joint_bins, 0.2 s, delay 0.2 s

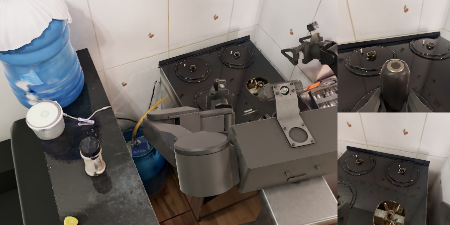R joints -20 45 7 -99 -53 13 46, 513 -317 281, 82 39 -41, 43 -91 0, 99. L joints 49 -8 -96 80 86 65 28, 522 -37 108, 97 -18 -18, -18 -98 -1, 25. Camera -345 353 1148, 60 -13 -79, -22 -97 -1

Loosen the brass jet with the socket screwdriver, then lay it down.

128 128 128 128 128 128 128 253 125 131 132 126 129 134 130 0
